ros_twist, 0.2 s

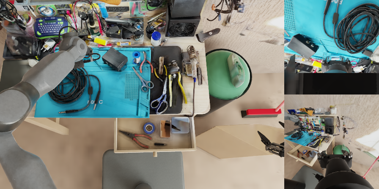R 295 -460 208, 76 30 -58, 37 -93 1, 89. L 697 279 18, 34 8 -94, -21 98 1, 62. Camera 180 7 1074, 28 -1 -96, -3 -100 0

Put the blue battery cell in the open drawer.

right_twist: {linear: {x: 0.000, y: 0.000, z: 0.000}, angular: {x: 0.00, y: 0.00, z: 0.00}}
right_gripper: {position: 0.089}
left_twist: {linear: {x: 0.006, y: 0.002, z: 0.009}, angular: {x: 0.00, y: -0.01, z: -0.01}}
left_gripper: {position: 0.057}
